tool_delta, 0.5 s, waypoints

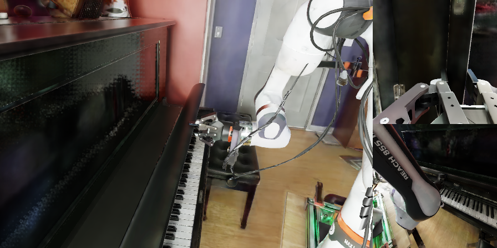R 52 395 796, -99 3 16, -3 -100 0, 29. Camera 611, 3 43 90, 100 -8 0

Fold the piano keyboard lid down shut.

R501502500501501501543
